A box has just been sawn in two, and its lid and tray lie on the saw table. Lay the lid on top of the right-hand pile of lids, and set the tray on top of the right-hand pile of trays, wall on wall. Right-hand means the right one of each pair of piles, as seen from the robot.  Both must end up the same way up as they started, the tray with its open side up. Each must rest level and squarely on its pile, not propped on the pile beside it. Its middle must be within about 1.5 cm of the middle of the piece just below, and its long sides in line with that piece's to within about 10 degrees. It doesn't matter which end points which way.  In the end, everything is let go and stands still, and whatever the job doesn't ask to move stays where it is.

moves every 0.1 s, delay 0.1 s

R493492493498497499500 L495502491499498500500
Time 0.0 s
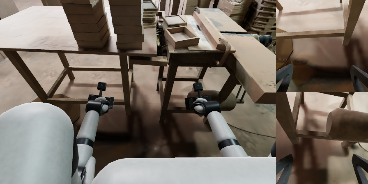C546 R587657384513566574598480500089e577604267 L449656385491566575599516498089e458604267

R484485486495494499500 L491503483497497501500
R474471477493490497500 L482507467495494502500
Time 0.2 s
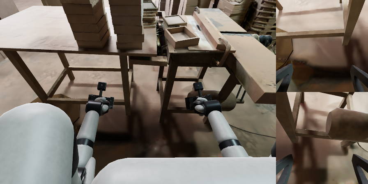C546 R585652383513567573598478503089e578604265 L448656383490567574599516499089e458604265

R466467467490488498500 L475510457493492503500
R464460465488486497500 L471513449492491503500
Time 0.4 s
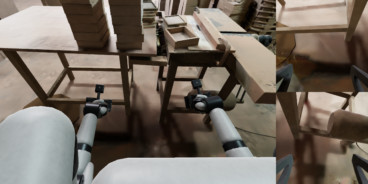C546 R579645377509571570596477512089e582603262 L443658375485570570598518503089e457606260

R466456467487485496500 L472513447492491502500e506511464
R471450472487484496500 L471512446492491503500e510510465
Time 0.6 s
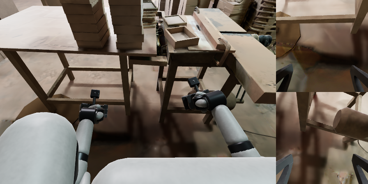C546 R572638368505578562594476524089e587601262 L437659365479573565598520508089e457608253

R475439480489484496500 L474513446491491502500
R483435487489484495500 L477513446491491501500
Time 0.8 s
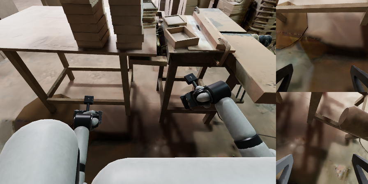C546 R567625364501583556590476535089e592596266 L431662354474577559596523513089e458609246

R485434491488483496500 L474511447492491502500
R499428495487483492500e548400547 L473511447492491503500
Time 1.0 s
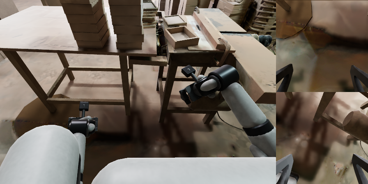C546 R562616362495586550586478546089e599585274 L426663344469579553595525518089e459610241

R506418497486482491500e544371542 L473512446492491503500e512502473
R522411497488482490500e536354521 L472510446492491503500e513502475
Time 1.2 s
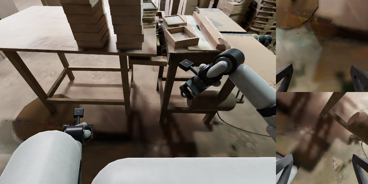C546 R561604360492592539578481560089e607565281 L420665333464581546593529522089e461610235

R532417492488483491500e520352494 L474511446492490502500
R545432480487483492500e509370466 L476512447492491502500
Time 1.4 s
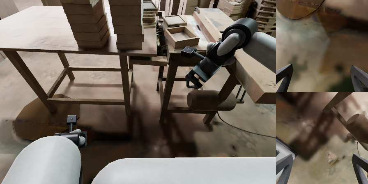C546 R564590358492595530568484571089e612540282 L415667323460583539591532526089e462610230

R553440472487483492500e502395449 L474511447492491502500
R562452462487483492500e503423438 L475510448492491502500
